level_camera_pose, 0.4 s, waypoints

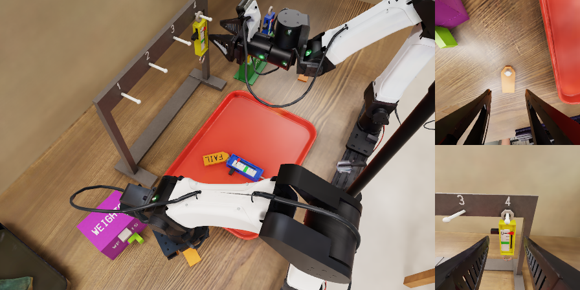R 2 526 640, -88 0 48, 48 -3 88, 55. L -74 734 181, 1 100 -2, 86 0 51, 53. Camera 794, 0 86 51, 100 0 0
R500632410412500548548497588055 L482683295501600498586500551053

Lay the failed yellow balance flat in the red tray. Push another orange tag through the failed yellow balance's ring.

R490630416413500548548498587056 L481696295501600501586499551054
